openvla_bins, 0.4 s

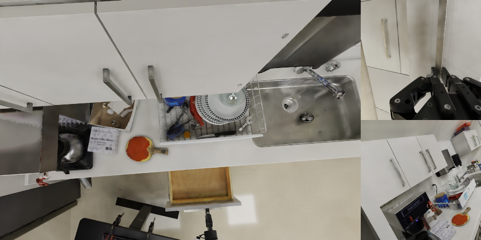R 168 566 1207, -8 -84 54, -2 -54 -84, 16. Camera 1167, 1 -16 -99

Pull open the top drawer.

128 133 127 129 128 128 0
